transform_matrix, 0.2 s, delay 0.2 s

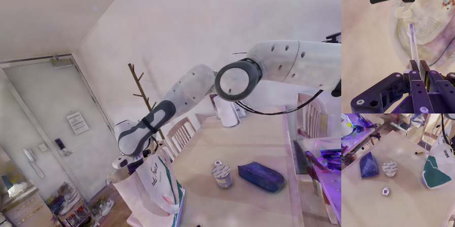R 772 217 180, 2 18 -98, -85 -52 -12, 10. Camera 224 536 613, 57 -79 -23, -79 -47 -39
matrix: 0.531 -0.847 0.022 0.772 -0.835 -0.519 0.185 0.217 -0.145 -0.116 -0.983 0.180; gripper: 0.010

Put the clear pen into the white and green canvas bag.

matrix: 0.550 -0.834 0.038 0.774 -0.823 -0.533 0.199 0.217 -0.145 -0.141 -0.979 0.178; gripper: 0.000
